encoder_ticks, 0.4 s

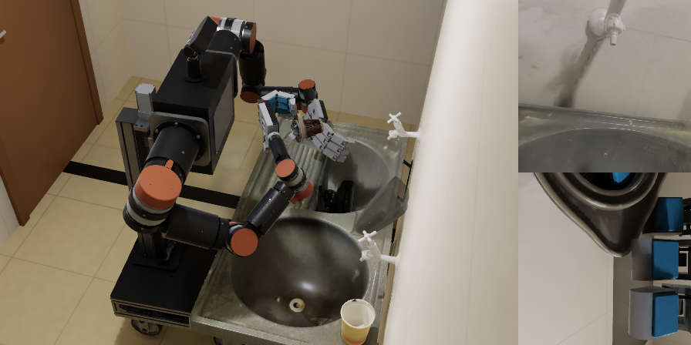R joints 155 -103 41 66 -60 61 -154, 406 39 375, 85 53 -1, 43 -70 -58, 6, tips -99 -70 133, -89 -96 125, -56 -98 107, -29 -109 98. L joints -88 -71 -92 100 -107 -71 -31, 538 262 110, 90 18 -40, 38 -77 51, 129, tips -103 40 146, -149 193 134, -118 207 134, -87 221 133. Torso joints 511. Base. Head 0 43. Camera 640 -1640 1720, -16 71 -69, 98 21 0
3809,876,2516,2803,1365,2737,297,6,-99,-70,133,-89,-96,125,-56,-98,107,-29,-109,98,1042,1240,1001,3188,835,1245,1699,129,-103,40,146,-149,193,134,-118,207,134,-87,221,133,511,0,0,2048,2048,2537

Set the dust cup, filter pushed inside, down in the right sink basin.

3809,876,2516,2803,1365,2737,297,4,-99,-71,132,-89,-96,125,-56,-98,108,-29,-109,98,1042,1240,1001,3188,835,1246,1699,133,-103,41,146,-149,193,134,-117,206,135,-86,220,134,511,8,-19,2027,2048,2537
